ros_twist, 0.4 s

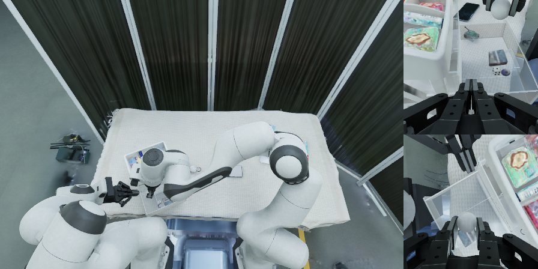R 221 231 231, 2 21 -98, 100 -8 1, 22. L 226 330 161, 28 -76 -58, -93 -36 2, 1. Camera -161 -24 1243, 56 3 -83, 3 -100 -2

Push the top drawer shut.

right_twist: {linear: {x: 0.000, y: 0.000, z: 0.000}, angular: {x: 0.00, y: 0.00, z: 0.00}}
right_gripper: {position: 0.000}
left_twist: {linear: {x: 0.008, y: 0.005, z: 0.000}, angular: {x: -0.01, y: -0.01, z: 0.04}}
left_gripper: {position: 0.000}
